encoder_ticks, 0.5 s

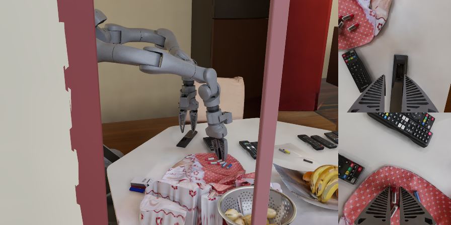R joints 39 -16 -116 -57 88 -59 6, 634 -143 22, 21 -1 -98, 69 -70 16, 21. L joints -36 35 101 -109 -23 59 -56, 461 49 71, 1 -9 -100, -98 19 -3, 47. Camera 549 -1768 834, -10 93 -34, 99 10 0
2496,1860,730,1402,3050,1377,2117,21,1643,2449,3196,806,1787,2723,1412,47

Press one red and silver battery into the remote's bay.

2493,1853,730,1392,3048,1382,2114,7,1755,2631,3075,864,1689,2588,1503,34
